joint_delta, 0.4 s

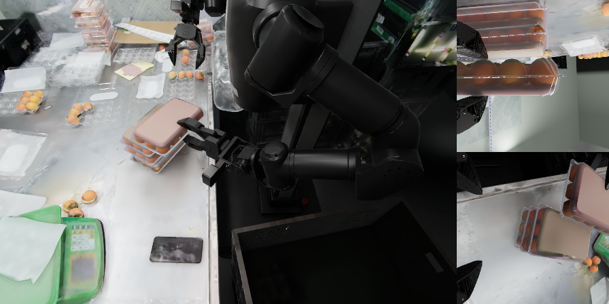R joints 28 -45 -26 -151 2 52 82, 273 -229 227, 17 57 -80, 96 -29 0, 92. L joints 60 22 -2 -134 91 11 -23, 257 101 213, 85 -52 -1, -1 -4 100, 51. Camera 112 633 756, -1 -62 -78, -100 2 0

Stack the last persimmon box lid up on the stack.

L466472455498487497536460
